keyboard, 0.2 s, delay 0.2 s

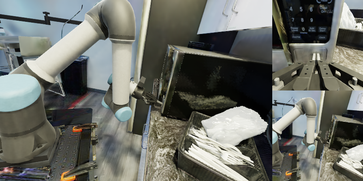R 168 327 582, 93 34 -17, -18 0 -98, 1. Camera 382, 5 41 91, 99 -12 0

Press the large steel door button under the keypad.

> a23 r25 w2 q8 l1 z40
